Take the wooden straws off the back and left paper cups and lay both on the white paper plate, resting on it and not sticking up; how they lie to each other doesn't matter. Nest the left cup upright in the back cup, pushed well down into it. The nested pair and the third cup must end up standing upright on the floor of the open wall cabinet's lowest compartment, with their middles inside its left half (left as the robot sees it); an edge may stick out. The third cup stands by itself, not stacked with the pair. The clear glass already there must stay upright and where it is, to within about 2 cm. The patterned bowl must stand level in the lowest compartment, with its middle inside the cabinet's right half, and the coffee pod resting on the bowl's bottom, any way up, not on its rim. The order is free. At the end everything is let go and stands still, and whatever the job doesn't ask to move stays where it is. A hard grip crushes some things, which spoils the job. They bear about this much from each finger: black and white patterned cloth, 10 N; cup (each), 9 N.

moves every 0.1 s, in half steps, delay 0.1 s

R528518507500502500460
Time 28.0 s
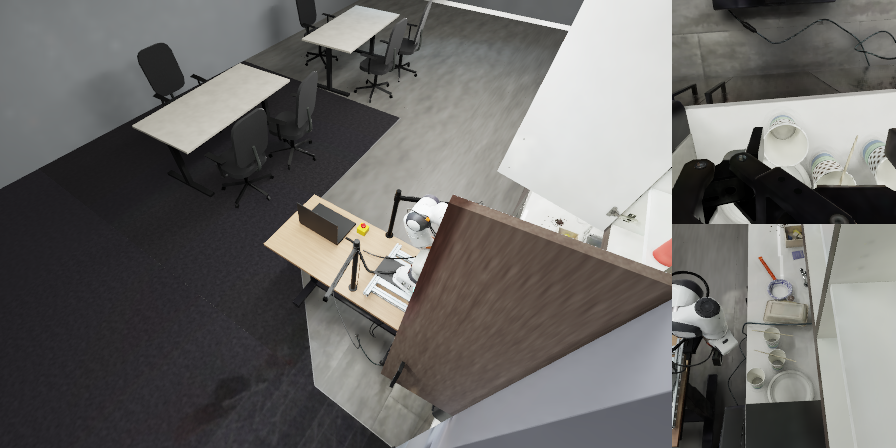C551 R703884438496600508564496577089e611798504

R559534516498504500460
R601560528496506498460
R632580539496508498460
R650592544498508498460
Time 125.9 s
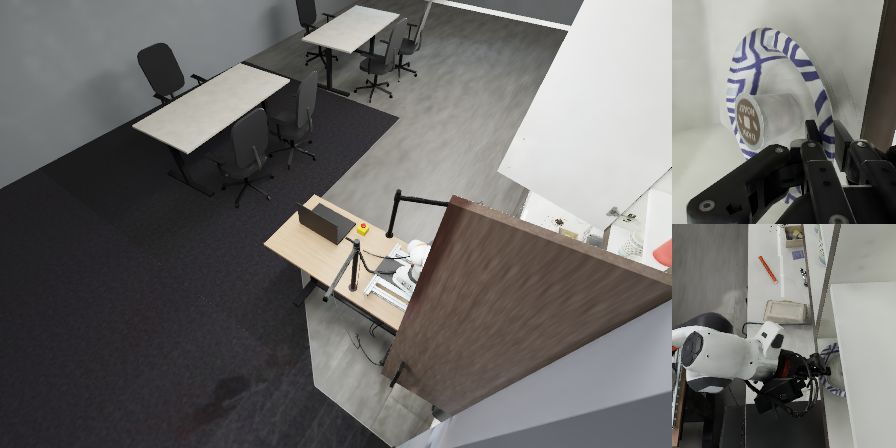C551 R742797342569558457452582531016e616812441

R515538487
R518534493
R518530495
R514522495
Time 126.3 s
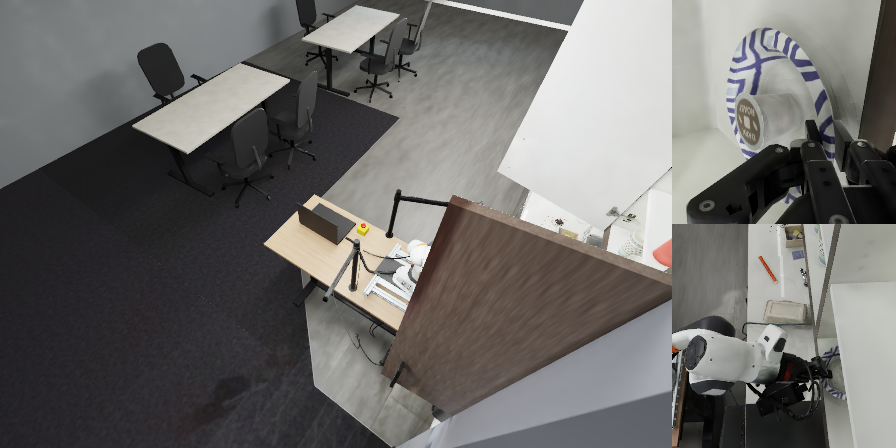C551 R742799340569558456452582532016e616812441

R514520495
R512518496
R512518496
R512516496
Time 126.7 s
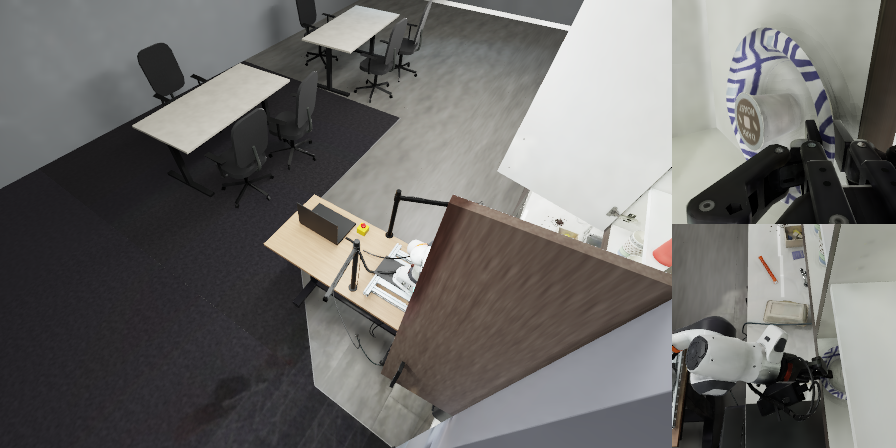C551 R743800340569557456452582531016e616812441

R510512498
R508504500
R506500500
hold
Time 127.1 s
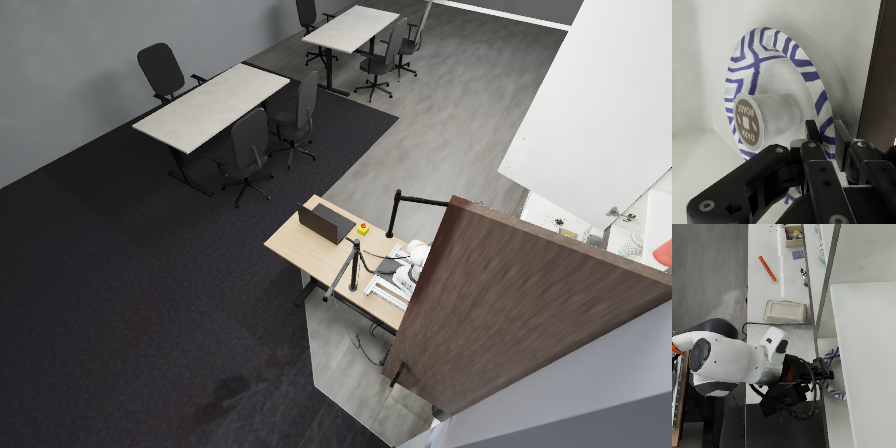C551 R744802340570557456452582530016e616812441

hold
hold
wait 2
R500500500500500500507
R498500500500500500507
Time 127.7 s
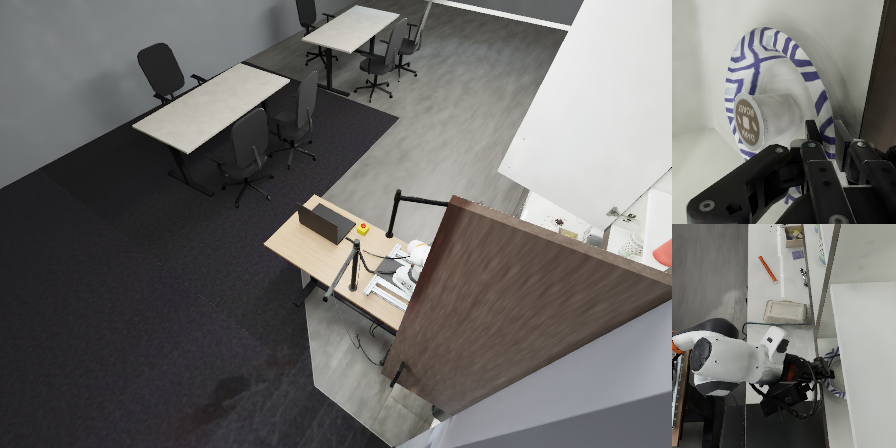C551 R744802340570557456452582530017e617812440

hold
R496506500
R496506500
R498506500
R498506500
R498506500
R498506500
R498506500
R490500504
R482492511
R475484515
R469478519
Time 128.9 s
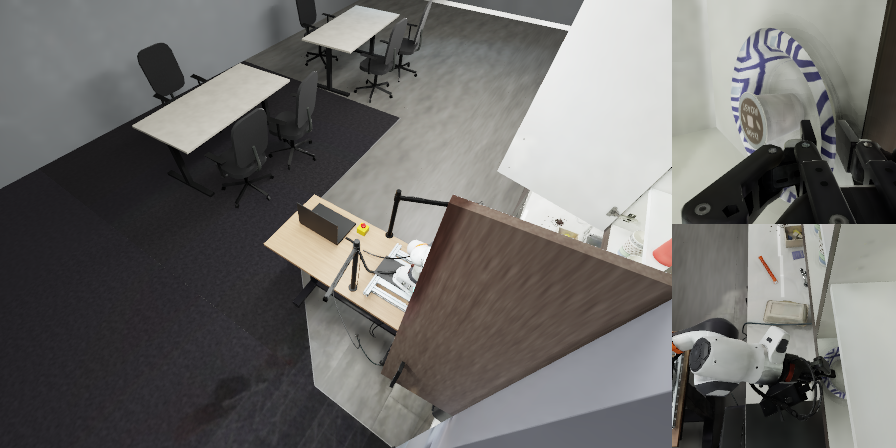C551 R744801340570557456452582530023e616812441

R467470523
R471464527
R471460531
R471460535
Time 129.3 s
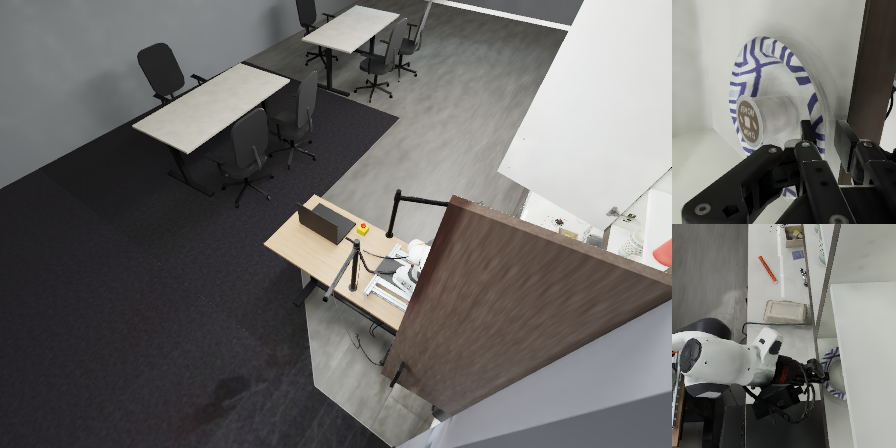C551 R739799341569558456451581531023e613812442

R454448546
R438438557
R417440567500498496540
R405450576500498496540
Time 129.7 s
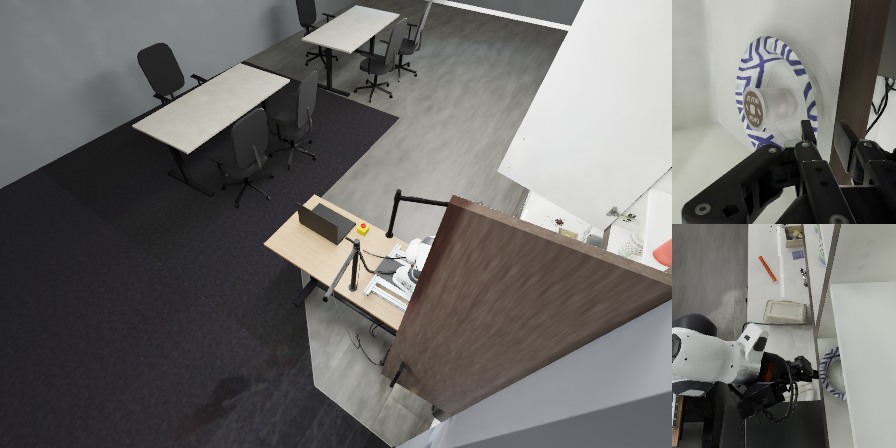C551 R731793345569558456451581531024e608811446

R401460582500498496540
R401468586500496496540
R415476582500496496540
R429480573500496496537
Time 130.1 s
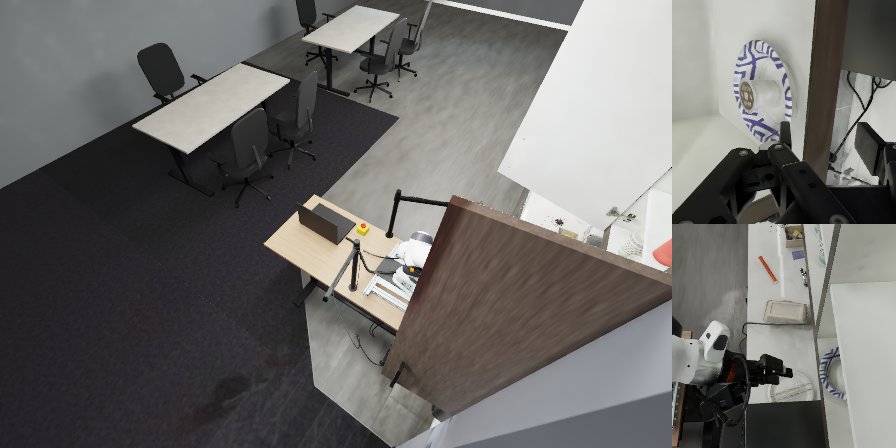C551 R715786354568558456451582531057e596812452

R460490556500496496528
R486496539500498498519
R505502528500498500510
R513502521
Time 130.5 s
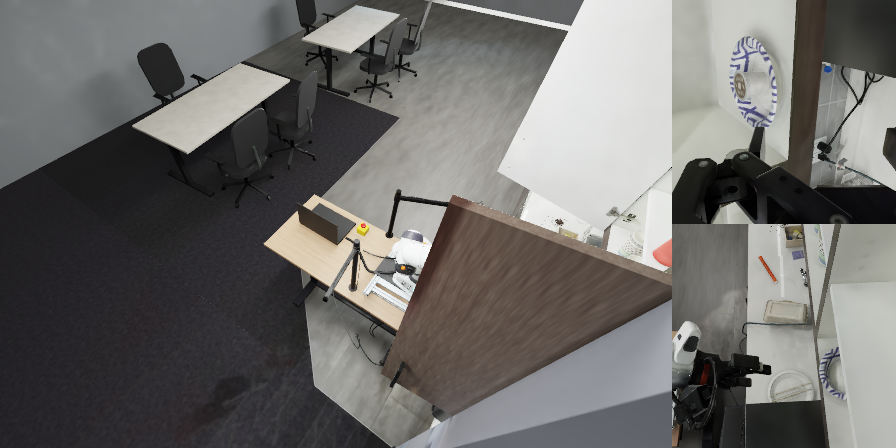C551 R706784360570557457452582530088e589815456

R513500517
R511496516
R506496512
R502496506
